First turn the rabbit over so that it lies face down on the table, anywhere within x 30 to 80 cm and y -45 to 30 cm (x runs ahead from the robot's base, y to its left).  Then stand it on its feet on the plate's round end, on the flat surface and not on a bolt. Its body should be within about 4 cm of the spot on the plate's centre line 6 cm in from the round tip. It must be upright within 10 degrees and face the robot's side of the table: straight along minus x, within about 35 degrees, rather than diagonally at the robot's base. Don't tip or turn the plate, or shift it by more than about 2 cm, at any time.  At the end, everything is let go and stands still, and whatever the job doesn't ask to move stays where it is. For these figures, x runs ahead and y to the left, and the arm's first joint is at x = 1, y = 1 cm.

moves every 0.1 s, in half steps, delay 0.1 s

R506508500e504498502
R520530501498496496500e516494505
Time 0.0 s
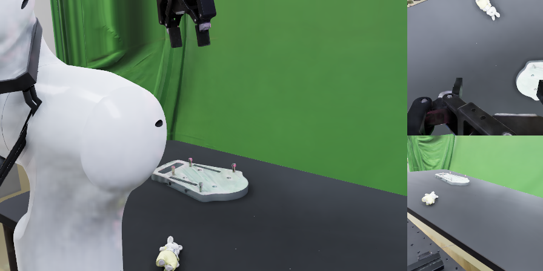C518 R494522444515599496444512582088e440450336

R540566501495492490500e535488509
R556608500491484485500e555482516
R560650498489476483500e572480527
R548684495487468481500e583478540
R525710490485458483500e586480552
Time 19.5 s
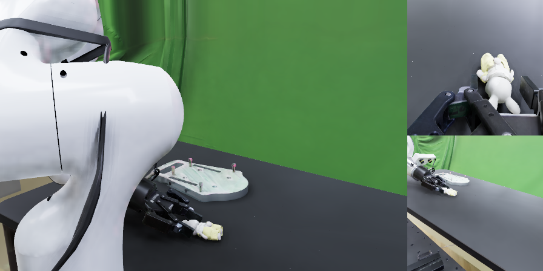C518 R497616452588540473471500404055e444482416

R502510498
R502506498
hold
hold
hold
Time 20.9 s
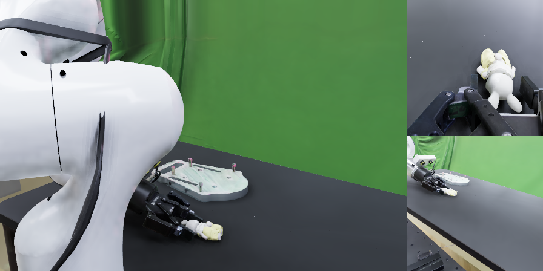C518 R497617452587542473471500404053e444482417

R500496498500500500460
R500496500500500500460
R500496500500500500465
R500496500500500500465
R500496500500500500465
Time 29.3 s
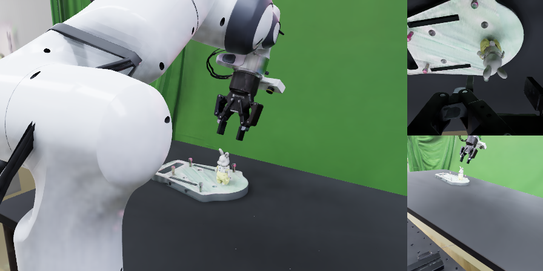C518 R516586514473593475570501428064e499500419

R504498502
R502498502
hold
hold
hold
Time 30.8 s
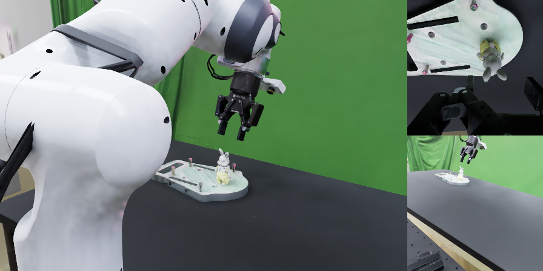C518 R517586514473593474569500428064e500503420

hold
hold
hold
hold
hold
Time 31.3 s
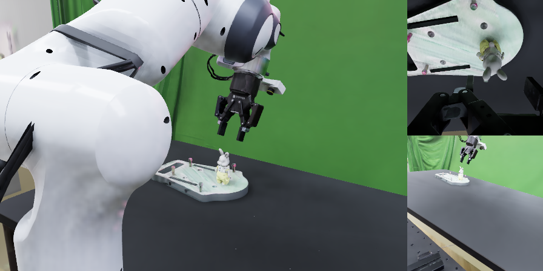C518 R517586514473593474569500428064e500503420

done
